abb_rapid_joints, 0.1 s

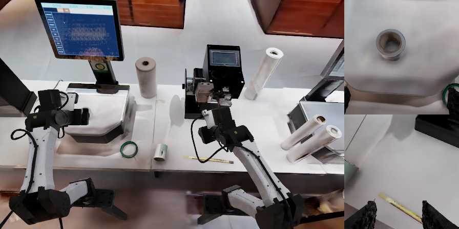R joints 22 64 60 -51 -5 -3, 267 -187 242, 49 29 -82, 44 -89 -5, 45. L joints 15 65 70 -59 6 10, 285 372 292, 60 6 -80, 7 -100 -3, 94. Camera -153 -41 1000, 55 0 -83, 5 -100 3
T_ROB_R: MoveAbsJ [22.0,64.5,60.3,-51.1,-5.2,-2.6], vmax, fine, tool0;
T_ROB_R: g_MoveTo 44.8;
T_ROB_L: MoveAbsJ [15.1,64.6,70.4,-58.5,5.6,9.6], vmax, fine, tool0;
T_ROB_L: g_MoveTo 94.0;

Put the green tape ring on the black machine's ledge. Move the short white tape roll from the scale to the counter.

T_ROB_R: MoveAbsJ [29.0,65.0,55.5,-40.0,-3.2,0.4], vmax, fine, tool0;
T_ROB_R: g_MoveTo 44.9;
T_ROB_L: MoveAbsJ [16.4,61.7,65.5,-50.7,7.4,8.5], vmax, fine, tool0;
